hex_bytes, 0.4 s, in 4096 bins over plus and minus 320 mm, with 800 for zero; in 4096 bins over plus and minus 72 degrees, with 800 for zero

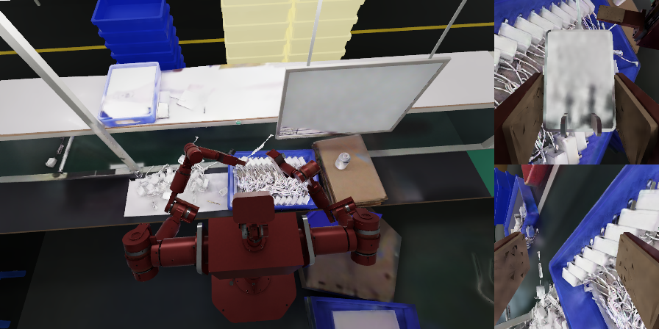R 109 1188 682, -38 60 71, 53 77 -37, 50. L -49 1161 637, 79 61 10, 54 -61 -58, 35. Camera 1401, -1 88 47, 100 1 0

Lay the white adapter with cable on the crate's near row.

60C6807838276CE7CF539800800800800800800FFF
